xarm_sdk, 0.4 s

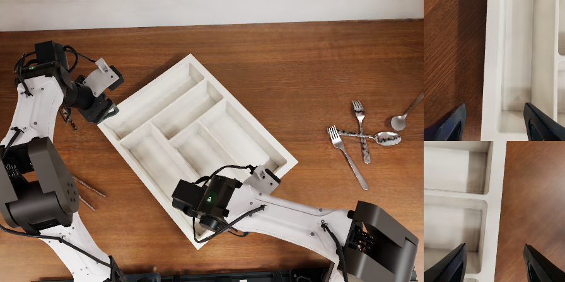R 181 -58 102, 31 -35 -88, -72 -69 2, 52. L 442 282 101, 28 -34 -90, -76 -65 1, 53. Camera 18 28 898, 37 -1 -93, -3 -100 0
right.set_servo_cartesian([180.5, -58.2, 102.3, 178.4, -27.7, -45.5])
right.set_gripper_position(476)
left.set_servo_cartesian([441.7, 281.5, 101.4, 179.2, -26.0, -49.0])
left.set_gripper_position(487)

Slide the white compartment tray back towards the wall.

right.set_servo_cartesian([181.8, -56.9, 90.7, 179.1, -24.9, -50.5])
left.set_servo_cartesian([448.2, 279.8, 92.9, 179.8, -24.5, -51.7])
left.set_gripper_position(475)
